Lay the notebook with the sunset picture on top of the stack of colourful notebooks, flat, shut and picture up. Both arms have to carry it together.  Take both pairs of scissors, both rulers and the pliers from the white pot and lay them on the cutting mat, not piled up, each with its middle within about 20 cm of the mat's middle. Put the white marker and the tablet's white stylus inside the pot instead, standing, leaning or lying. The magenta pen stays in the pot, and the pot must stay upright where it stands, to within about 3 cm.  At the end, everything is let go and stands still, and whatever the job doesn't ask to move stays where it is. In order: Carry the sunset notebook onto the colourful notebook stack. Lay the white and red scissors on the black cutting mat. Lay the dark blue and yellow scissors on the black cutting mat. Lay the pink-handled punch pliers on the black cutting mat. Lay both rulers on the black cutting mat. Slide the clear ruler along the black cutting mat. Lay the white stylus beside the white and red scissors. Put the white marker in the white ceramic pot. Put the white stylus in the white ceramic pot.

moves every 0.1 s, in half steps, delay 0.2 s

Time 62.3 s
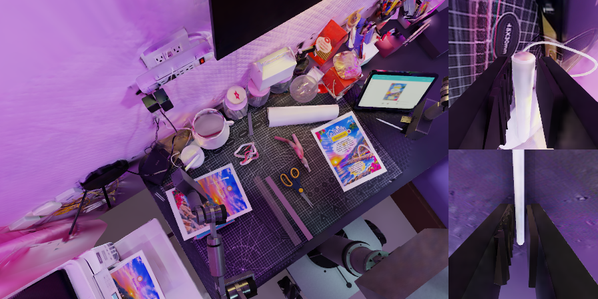C579 R693788325514599493545500589007e753712322 L452778282469577556443438553018e495741174

R500500500500500500495 L500500500500500500494
L502498501500500500495
L501502498500500500495
R500500500500500500505 L499500502500500500495
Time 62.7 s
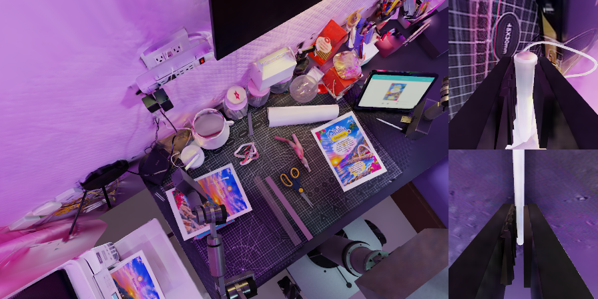C579 R693788325514599493545500589005e753712322 L452778282469577556443438553012e495741174

L500500500500500500495
L500500500500500500505
hold
hold
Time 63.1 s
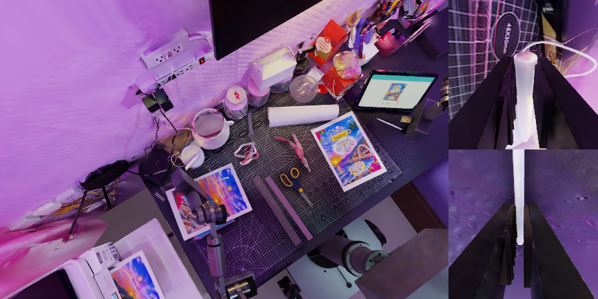C579 R693788325514599493545500589006e753712322 L452778282469576557443438553012e495741174

hold
R499488497 L501488498499502502500
R496474495 L504478498498506506500
R480454494 L506456499495510511500
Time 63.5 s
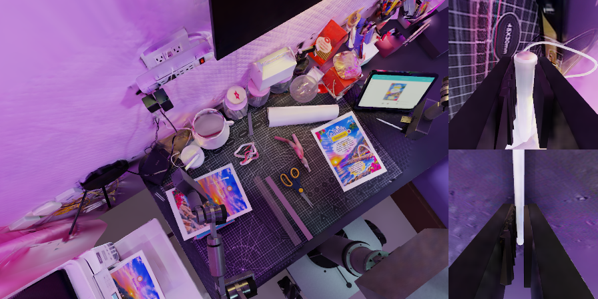C579 R693788324514599493545500589006e752712323 L452777282469577556443438554012e494741174

R470440495502500504500 L508438495493514514500
R436448499504500512500 L511430505493516517500
R411458501505502518500 L515432510491518521500
R388464499505504525500 L523438520489522524500
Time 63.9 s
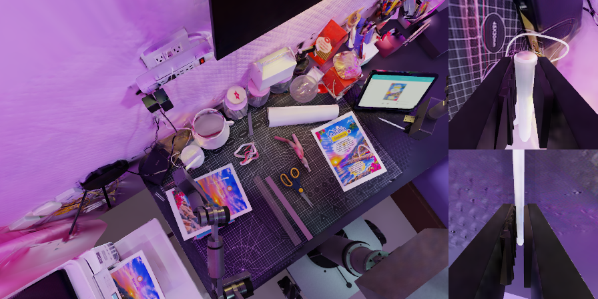C579 R689778323512599494545500589006e749712325 L453768281467576556454436561012e491738175

R386470495504504527500e433546504 L528442530490524527500
R388470492504504527500e431546500 L532444538490526527500
R389468487504504527500 L533448541489526528500e500478550
R387470486504504527500 L534450544487526530500e504476553
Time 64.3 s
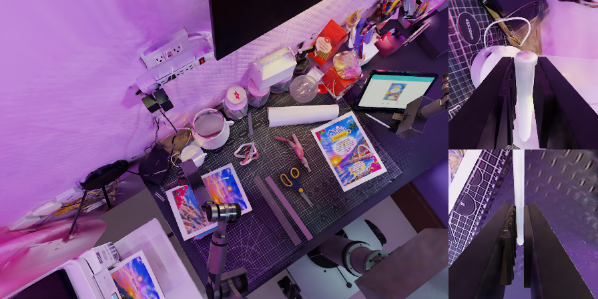C579 R663770322492600497548506588006e734721328 L459753287463574556481435574012e488733183

R391474488504504524500 L535450545489526528500
R393476485504502524500 L534450544489526528500
R392478482504502524500 L534454546487526527500
R395482481505504522500e427530483 L529458550487526527500
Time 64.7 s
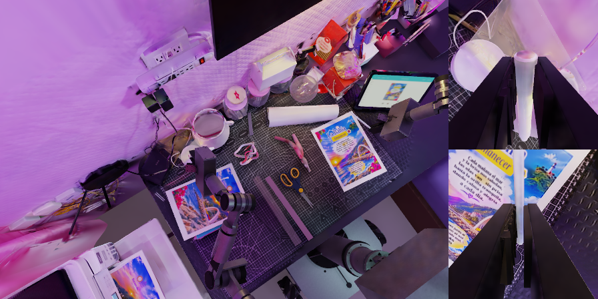C579 R642765320476597501549511587006e721727328 L466744295458571557508440580012e487727192

R392484482505504522500e426530478 L527462554489526528500
R392486482503502521500 L525470557489526528500
R392488482502502518500 L524472559487526530500
R392492482502504518500 L520478561487526530500
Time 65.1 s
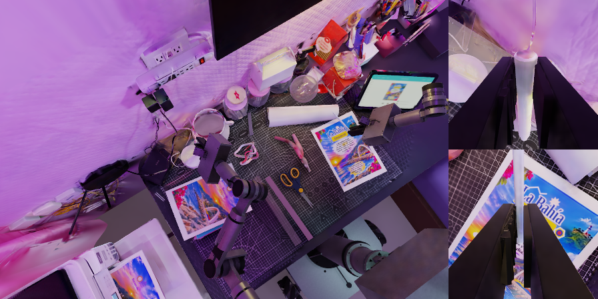C579 R619761317460591506549516586005e706732325 L472736306455567559536453581012e488720202

R389494483504504519500 L519482565489526528500
R391496484504502519500 L516488563487524527500
R389496483502502518500e441518459 L514492562487524527500
R391498484502502518500e440518453 L511524545491518521500
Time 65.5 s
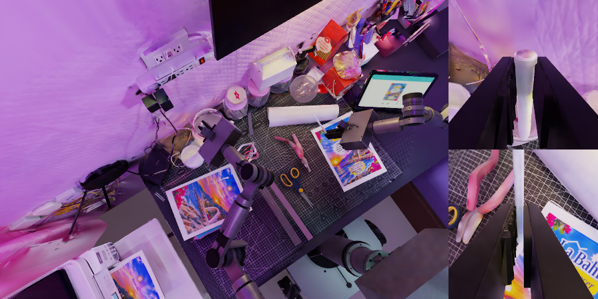C579 R591760313445583510548522585005e691736319 L476732321453562562563475573012e490713211

R391498484502502518500 L504554527494512513500
R392498482502504518500 L500580514495508508500
R391496481502504518500 L496590509496506507500e522540488
R389496483502502518500 L497584505497504505500e522538488
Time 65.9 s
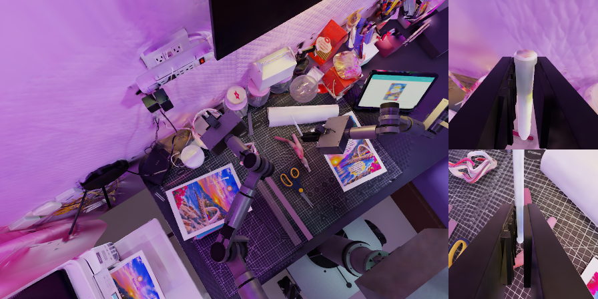C579 R570759311435575513547526584005e680738312 L478739329453560565573485567012e493712214

R391496484502502518500e440502442 L499576502498502503500
R403498487503502514500e446502441 L500556500
R416502486501504513500 L499542497
R441498488501502510500 L500528500
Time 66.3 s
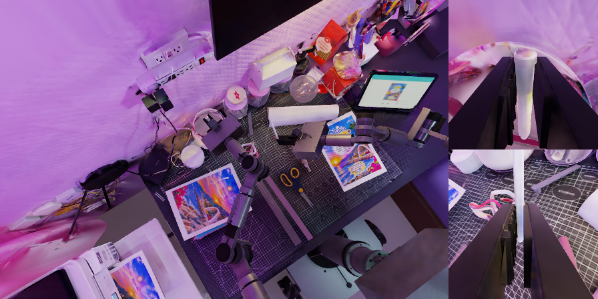C579 R544759308425564516544531584005e667738302 L478757330453559565575489565012e497719211

R468502494502500504500 L498518499
R485500497 L498510496500500500521
Re498502489 L498502499500500500521
Re499504490 L498502499500498500505
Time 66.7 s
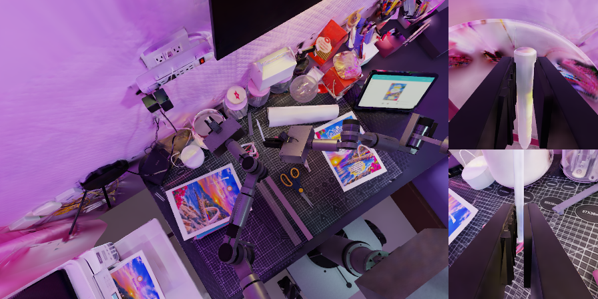C579 R535758307422560518544532584005e662737298 L478761330453559565575489565019e499721211

hold
hold
hold
hold
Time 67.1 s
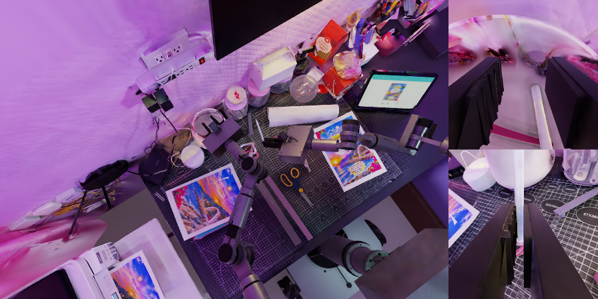C579 R534757306421559518543532584005e661737297 L478761330452559565575489565033e498721210

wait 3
L507488490
L514474483
L529452466498504499500
L542434451
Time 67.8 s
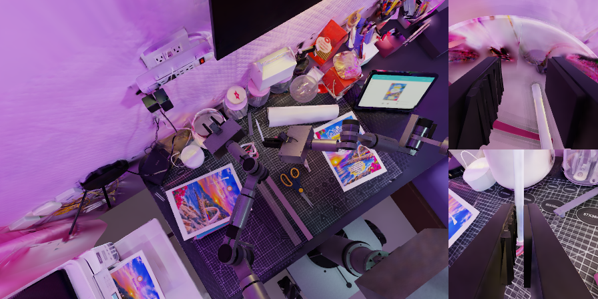C579 R534757306421559518543532584005e661737297 L480758328452559565575489565033e497721209

L563426458500518493500
L577428467499534487500
L581428472498540484500
L582430473497540483500
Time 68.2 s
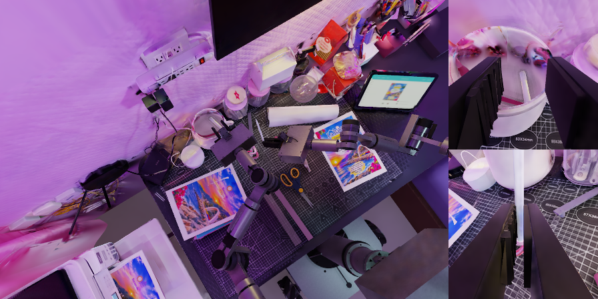C579 R534757306421559518543532584005e661737297 L493743319465562570583486554033e491720205

L587436473497542483500
L589444477497542483500
L585470484497536486500e504500505
L584492493497534486500e514512507
